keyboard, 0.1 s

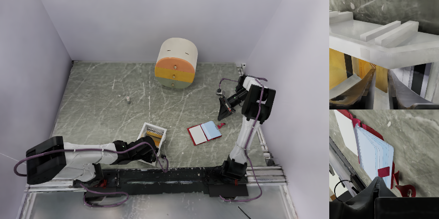R 338 893 489, -71 65 -28, 60 76 23, 0. L -37 901 313, 52 78 34, -24 52 -82, 13. Camera 938, 4 86 51, 100 -4 0

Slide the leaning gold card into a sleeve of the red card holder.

L> x1
